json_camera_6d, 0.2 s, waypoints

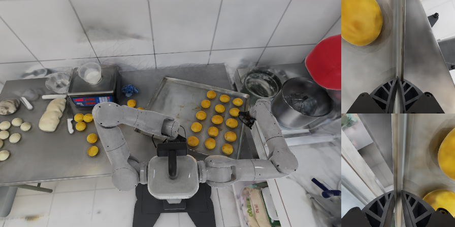R 518 35 1239, 3 26 96, -93 -34 12, 8. L 33 197 1137, 17 49 86, -32 85 -42, 8. Camera 1200, -2 -49 -87
{"right": {"position": [0.518, 0.035, 1.239], "rotation": [-0.356, 0.905, -0.232, -0.934, -0.336, 0.124], "gripper": 0.008}, "left": {"position": [0.033, 0.197, 1.137], "rotation": [0.931, 0.205, -0.303, -0.323, 0.848, -0.420], "gripper": 0.008}}

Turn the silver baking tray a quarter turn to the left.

{"right": {"position": [0.516, 0.017, 1.239], "rotation": [-0.324, 0.913, -0.248, -0.946, -0.311, 0.090], "gripper": 0.000}, "left": {"position": [0.043, 0.201, 1.132], "rotation": [0.938, 0.179, -0.299, -0.298, 0.856, -0.423], "gripper": 0.000}}
